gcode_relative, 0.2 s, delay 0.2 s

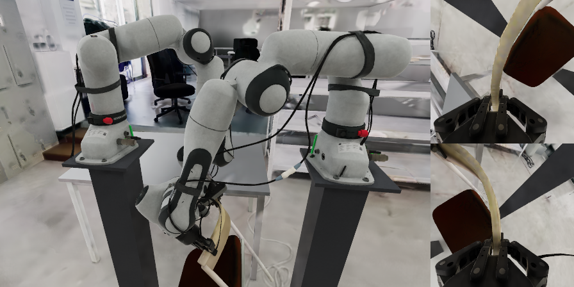R -150 1 758, 17 -60 -78, -50 -74 45, 17. L 113 17 766, 30 -32 -90, -54 71 -44, 18. Camera -756 -96 1476, 90 13 -42, 14 -99 0

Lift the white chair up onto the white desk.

T1 G91 G1 X-0.4 Y-0.4 Z0.4 A0.0 B0.0 C0.0 S0.0
T2 G91 G1 X0.4 Y0.0 Z0.1 A0.0 B0.0 C0.0 S0.3
